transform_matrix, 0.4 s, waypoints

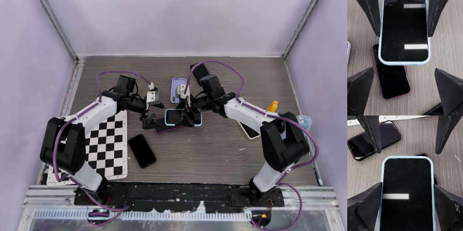R 293 1 141, -1 90 -43, 100 0 -2, 75. L 293 67 139, -1 -90 -44, -100 1 1, 89. Camera -175 -8 956, 50 3 -87, 1 -100 -2
right matrix: 0.022 1.000 -0.007 0.293 0.430 -0.003 0.903 0.001 0.902 -0.023 -0.430 0.141; gripper: 0.075
left matrix: 0.001 -1.000 -0.010 0.293 -0.437 0.008 -0.900 0.067 0.900 0.005 -0.437 0.139; gripper: 0.089

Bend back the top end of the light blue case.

right gripper: 0.035
left matrix: 0.008 -1.000 -0.010 0.294 -0.451 0.005 -0.893 0.032 0.893 0.012 -0.451 0.136; gripper: 0.090
